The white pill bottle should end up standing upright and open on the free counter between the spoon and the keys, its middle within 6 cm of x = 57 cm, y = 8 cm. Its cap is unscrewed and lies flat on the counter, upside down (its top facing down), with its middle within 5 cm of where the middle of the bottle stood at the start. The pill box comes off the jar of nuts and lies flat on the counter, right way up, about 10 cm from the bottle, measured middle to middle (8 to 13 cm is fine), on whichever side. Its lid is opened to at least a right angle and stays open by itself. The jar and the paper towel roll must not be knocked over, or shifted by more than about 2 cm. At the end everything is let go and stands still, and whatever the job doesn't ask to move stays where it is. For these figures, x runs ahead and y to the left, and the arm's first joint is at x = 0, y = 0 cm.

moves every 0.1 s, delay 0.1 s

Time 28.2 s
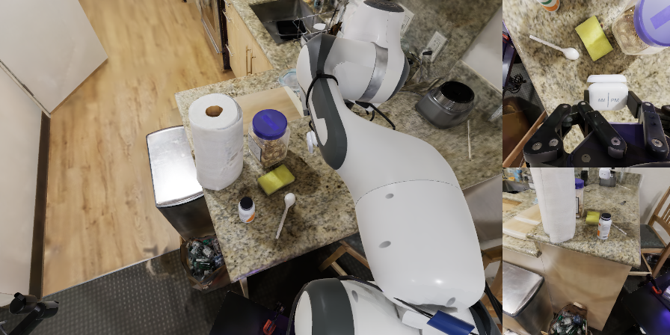C558 R549644365495600499497501600058e537585248

R525522459504483474490
R525526457505483475490
R525529456505483475490
R519523464504487481490
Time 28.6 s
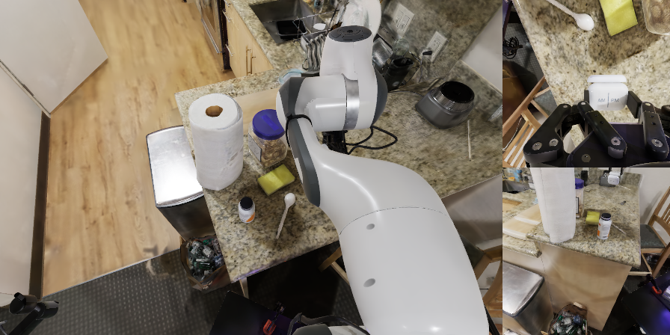C558 R556650356520598503485500599058e531580236

R518525464504487482490
R518527466505487482490
R515525471505489484490
R514529470506489482490
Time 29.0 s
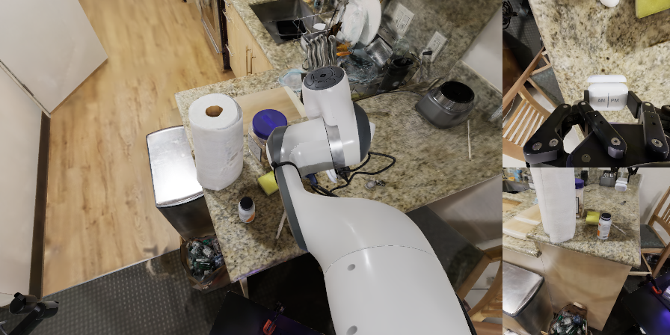C558 R561658347536593508476501597058e527577225

R513532470507489481490
R510526475506490484490
R505529475507490482490
R503530477508490480490
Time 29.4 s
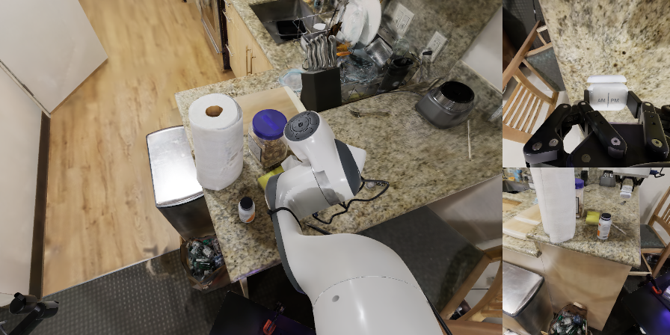C558 R566666341551585515469501595058e524576218

R500531481510489477490
R496532483510489476490
R492530487511490476490
R490527491510491477490
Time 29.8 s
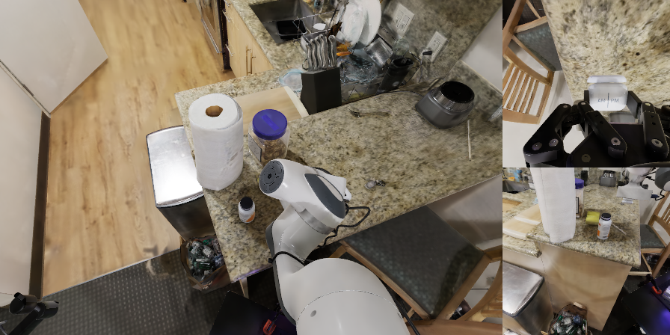C558 R566676337569567527463500593057e521576215

R491519495508493484490
R494517498505495488490
R497515500503496490490
R499515501502497491490
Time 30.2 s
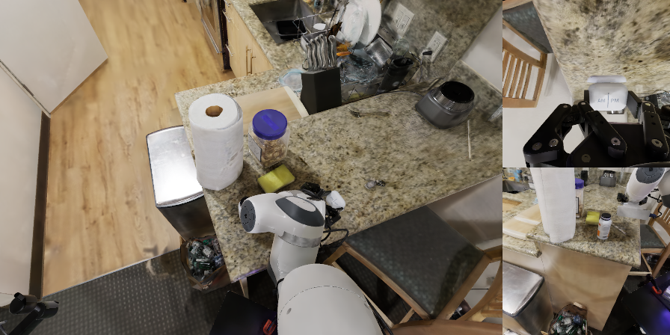C558 R564681335576555535459498591057e519576217

R498516501501497493490
R497515502500497494490
R497513502500498496490
R498513502499498496490
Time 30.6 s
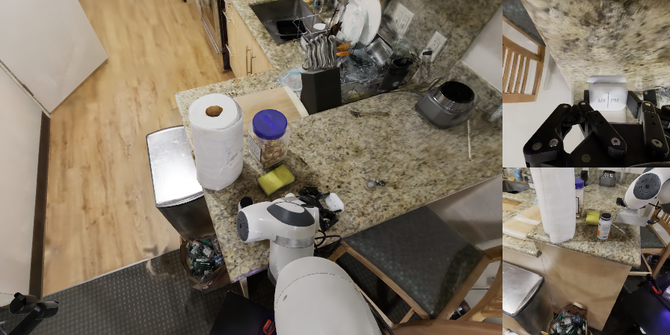C558 R564684335579548538458498591057e520577220

R498512501499498497490
R498512502499497497490
R498509502499497498490
R498506502498497498490
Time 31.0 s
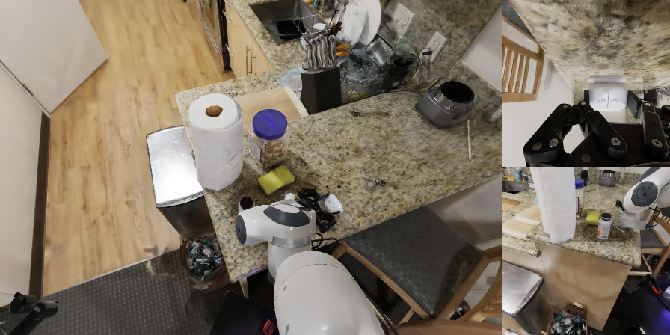C558 R564687335580546538458498591057e521577223

R498504501498498498490
R498503501498498498490
R497502502498498498490
R497503502498497499490
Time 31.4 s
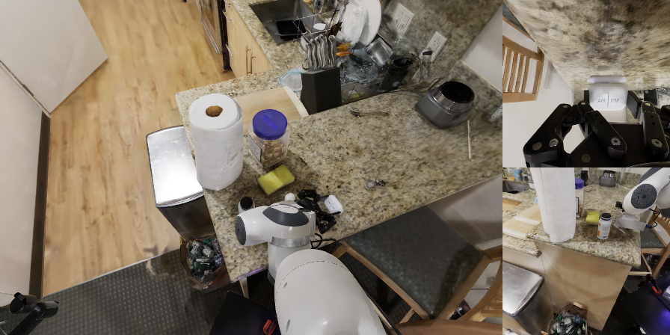C558 R564687335580546538458498591057e522577224

R498503502498498499490
R500502501
hold
hold
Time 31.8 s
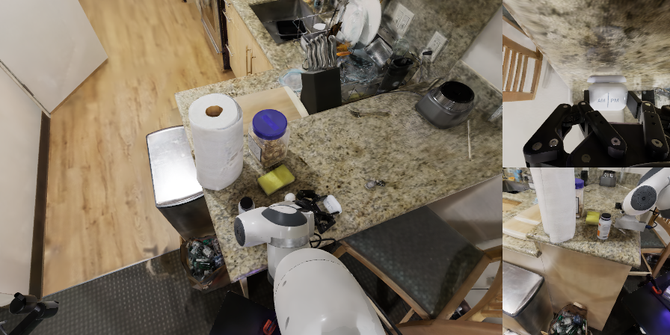C558 R563688335580545539457499590057e522577225

hold
hold
hold
R499501501
